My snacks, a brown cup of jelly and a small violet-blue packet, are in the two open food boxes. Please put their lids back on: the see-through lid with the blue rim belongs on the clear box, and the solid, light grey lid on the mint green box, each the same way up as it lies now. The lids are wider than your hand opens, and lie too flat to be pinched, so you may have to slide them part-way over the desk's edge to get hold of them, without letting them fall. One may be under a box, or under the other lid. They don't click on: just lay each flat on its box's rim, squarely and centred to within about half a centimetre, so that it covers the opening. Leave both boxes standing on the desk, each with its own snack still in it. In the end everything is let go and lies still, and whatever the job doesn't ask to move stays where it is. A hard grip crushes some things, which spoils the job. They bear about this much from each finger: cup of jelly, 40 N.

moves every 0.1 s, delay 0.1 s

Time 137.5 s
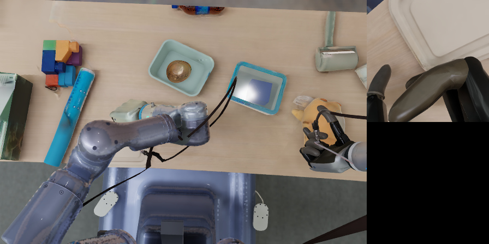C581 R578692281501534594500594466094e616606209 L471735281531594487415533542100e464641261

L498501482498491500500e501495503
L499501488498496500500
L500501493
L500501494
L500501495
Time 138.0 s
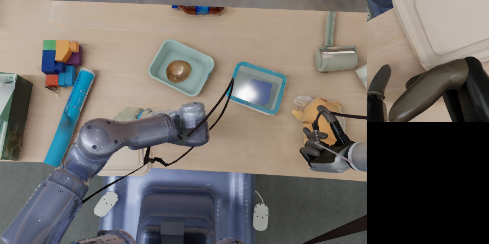C581 R578692281501534594500594466094e616606209 L471735278531594489413533536100e463639263

L500501495
L500501495
L500501495
L500501495
L500501495
L500501495
L500501495
L500501495
L500501495
L501493497
L501485499
L497477498502492495494
L493474491504484490494
L486475480505477485487
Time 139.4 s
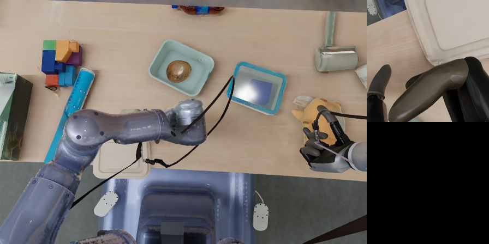C581 R578692281501534594500594466094e616606209 L471729276537593492412538528098e456637265

L485477475507473481490e420491504
L483483470506472480486e418498490
L483490469506472480490
L485499470507472480485
L485504471508471480490
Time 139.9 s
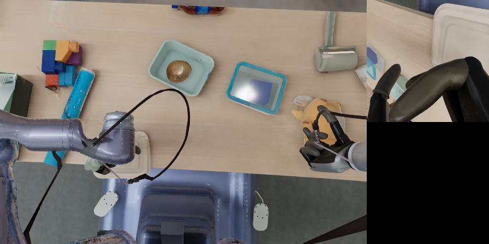C581 R578692281501534594500594466094e616606209 L463721262560575528424565491071e418636261

L486510471508471480485
L486514471508471480490
L486518472508470480486
L485520471508470481490
L488517477507475484490
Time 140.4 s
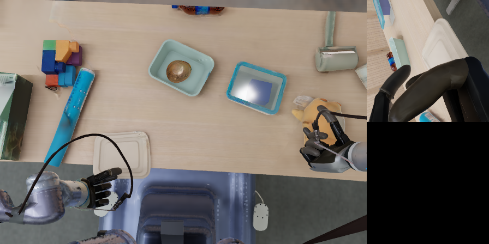C581 R578692281501534594500594466094e616606209 L455729246554543572468590470041e389641221

L490514481505481488495
L495507492503490494500
L497502497501497498500
L499499502
L498500501
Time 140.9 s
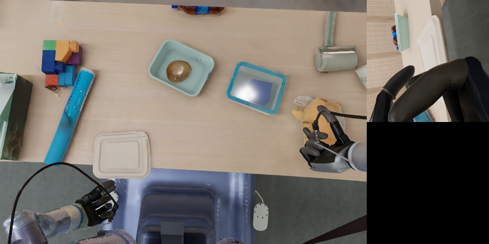C581 R578692281501534594500594466094e616606209 L452732242546535582484594469035e386638198

hold
hold
L498507498
L498514496501501501500
L500520502
L501522511
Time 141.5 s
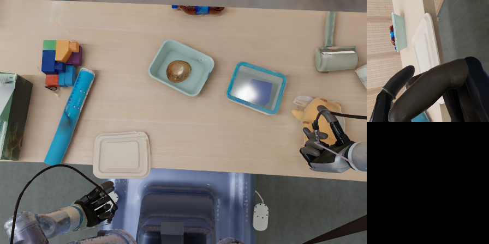C581 R578692281501534594500594466094e616606209 L451738241546535582483594470035e387640198

L501514519
L501506524
L502501516500500499468
L502500506500500499468
L501500500500500500495
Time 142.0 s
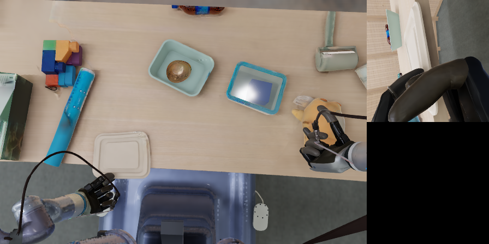C581 R578692281501534594500594466095e616606209 L451742248546535582483594470010e388643204

L500500500500500500495
L500500500500500500495
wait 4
L500489500
L500477500
L506471512500503500495
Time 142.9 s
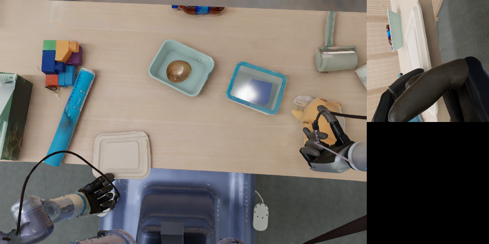C581 R578692281501534594500594466095e616606209 L452737248546535582483594470010e388642209

L511470523500506500495
L521479543501510500495
L527490554501512500495
L531493560501513499495
L532493558500513499495e523489572
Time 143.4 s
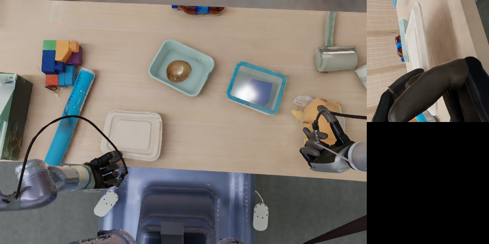C581 R578692281501534594500594466095e616606209 L462729268560535572477594473010e391638231

L532493559500512499495e530487566
L533492559500512499495
L532492559500512499495
L533493558500512499495
L527494547499508499495
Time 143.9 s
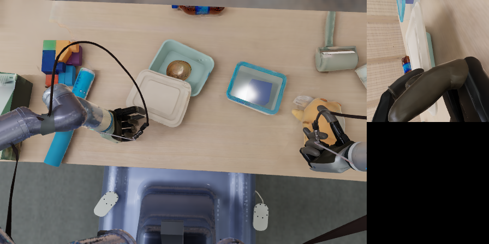C581 R578692281501534594500594466095e616606209 L475727295574535557472594479010e405635256

L522495536499506499495
L512497518499503499495
L506498506
L502500498
hold
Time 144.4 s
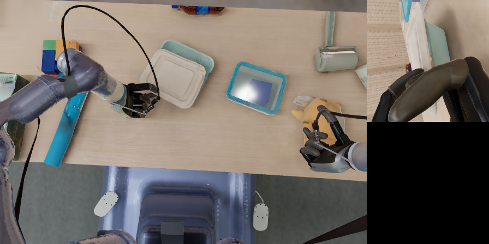C581 R578692281501534594500594466095e616606209 L482725307579535551471594481010e419635264

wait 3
L504503508
L508506517502500499495
L507509515
L504510508
L502509503
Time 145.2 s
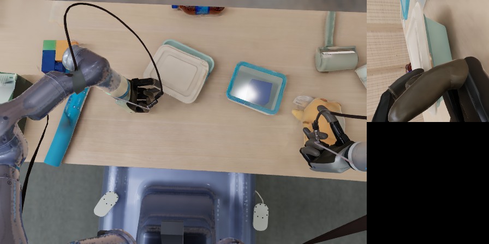C581 R578692281501534594500594466095e616606209 L485729311579533551472594482010e424637265

L502507502
L501503501
hold
hold
hold
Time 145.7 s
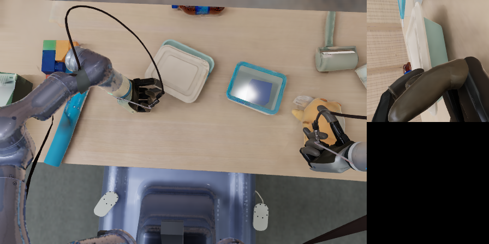C581 R578692281501534594500594466095e616606209 L485730312579533552472594482009e426638265

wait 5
L500501500500500500528
L500501500500500500528
L500500500500500500517
L500500499500500499505
hold
hold
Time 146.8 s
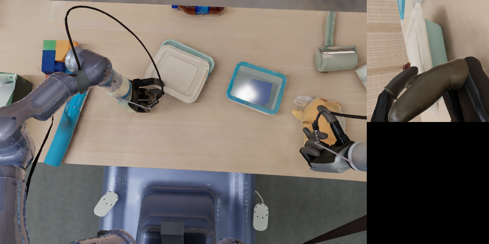C581 R578692281501534594500594466095e616606209 L485731311579533551472594482027e426638265

hold
L497499493
L493499485
L497497485
L506493490
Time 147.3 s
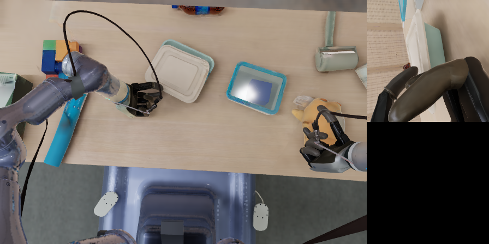C581 R578692281501534594500594466095e616606209 L484730308579533552473595481027e422638264

L512490495
L510492497
L505495499
hold
hold
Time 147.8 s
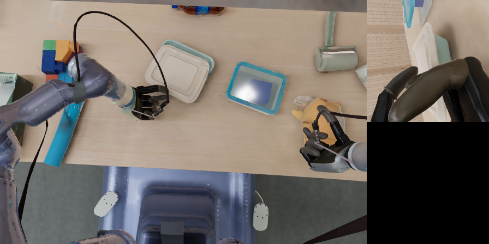C581 R578692281501534594500594466095e616606209 L488727306579532552474595482027e421637265

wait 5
L504501504
L508501507
L510500509
L508499510
L507499511
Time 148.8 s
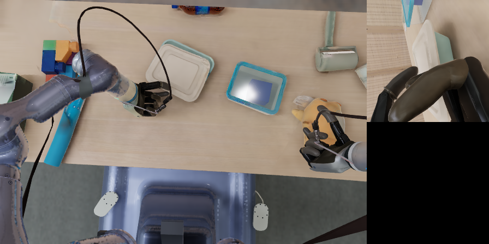C581 R578692281501534594500594466095e616606209 L490727309579533551472594483027e425637266

L508500510
L506500505
L503500501
hold
L502500499
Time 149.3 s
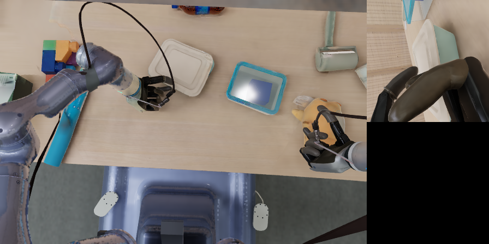C581 R578692281501534594500594466095e616606209 L492727312579533552473595482027e429637267

L502500499
L502500499
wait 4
L498496494
L495493489
L488478488501501501509
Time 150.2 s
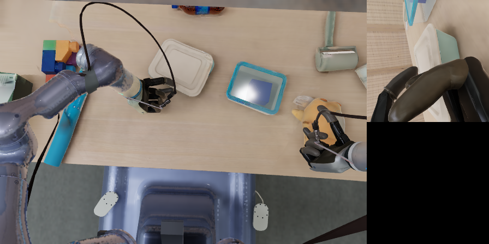C581 R578692281501534594500594466095e616606209 L493726310579532552474595481027e426636266

L484464489501501501509
L476465490501501501530
L469473491500500501528
L465476491500500501540
L466475492500500500529
